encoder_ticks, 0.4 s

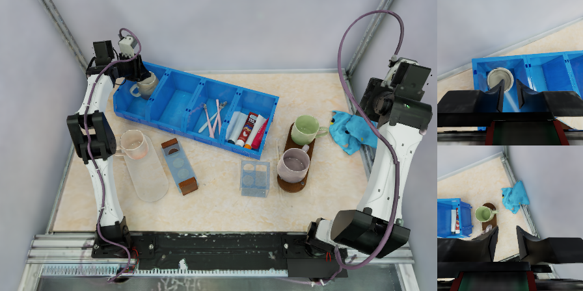R joints -23 76 93 -59 0 0, 309 -433 316, 68 -27 -68, -38 -93 -1, 45. L joints 7 140 129 -26 36 10, 636 286 141, 71 -50 -49, -47 -86 20, 28. Camera -159 -26 964, 49 2 -87, 0 -100 -3
1792,2910,3104,1380,2044,2048,45,2131,3642,3520,1754,2454,2166,28

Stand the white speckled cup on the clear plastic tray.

1792,2910,3104,1380,2044,2048,45,2115,3667,3507,1804,2436,2152,28
